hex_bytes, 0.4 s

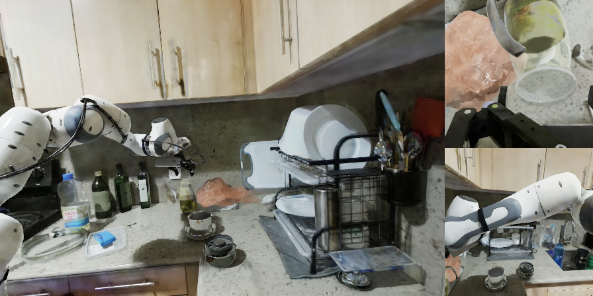R -218 266 1211, 18 86 48, -93 -1 36, 87. Camera 467, -1 11 99, 100 7 0

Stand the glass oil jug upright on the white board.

801805749800800800002
